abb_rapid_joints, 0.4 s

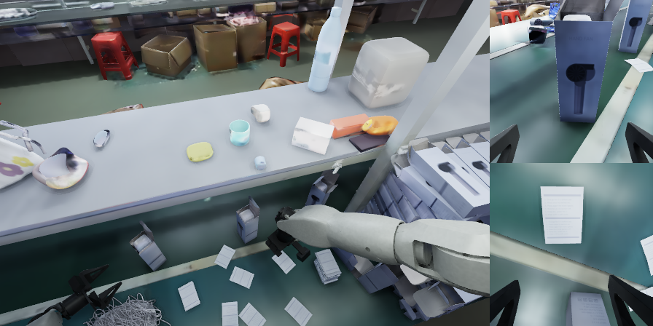R joints -53 -25 101 65 95 51 15, 529 -79 118, 0 0 -100, -65 76 0, 78. L joints 10 31 10 -13 30 -49 83, 417 534 119, 74 -64 -19, -65 -76 1, 89. Torso joints -31. Base. Head 0 49. Camera 158 60 1028, 66 0 -75, 0 -100 0
T_ROB_R: MoveAbsJ [-53.0,-24.8,100.9,64.8,95.4,51.5,14.9], vmax, fine, tool0;
T_ROB_R: g_MoveTo 77.7;
T_ROB_L: MoveAbsJ [10.2,30.7,9.8,-13.2,29.5,-49.2,83.4], vmax, fine, tool0;
T_ROB_L: g_MoveTo 89.3;
Set_torso [-30.5];
Set_base [0.0,0.0,0.0];
Set_head [0.0,48.7];

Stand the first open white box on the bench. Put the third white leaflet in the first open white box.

T_ROB_R: MoveAbsJ [-51.1,-24.6,98.6,62.8,99.4,51.4,12.6], vmax, fine, tool0;
T_ROB_R: g_MoveTo 76.7;
T_ROB_L: MoveAbsJ [16.4,27.5,13.1,-7.7,21.7,-52.1,81.2], vmax, fine, tool0;
Set_torso [-46.9];
Set_base [0.2,-0.1,-0.1];
